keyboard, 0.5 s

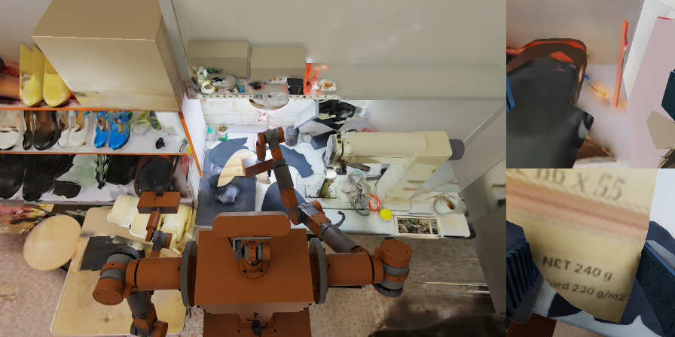R 21 1207 647, 2 100 0, 93 -2 38, 59. L -410 1228 624, -1 35 94, 100 2 0, 88. Camera 1323, -1 87 49, 100 1 0

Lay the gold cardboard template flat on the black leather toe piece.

R> d116 f1 s70 q3 x7
